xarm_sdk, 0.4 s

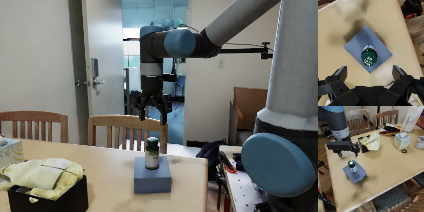R 407 -172 227, -1 1 -100, -89 45 2, 85. Camera 253 522 443, 18 -96 -22, -98 -19 1
arm.set_servo_cartesian([406.8, -171.8, 227.4, 179.1, 0.0, -117.0])
arm.set_gripper_position(847)

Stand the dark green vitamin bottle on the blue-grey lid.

arm.set_servo_cartesian([407.9, -172.5, 229.7, 179.3, 0.0, -117.0])
arm.set_gripper_position(850)
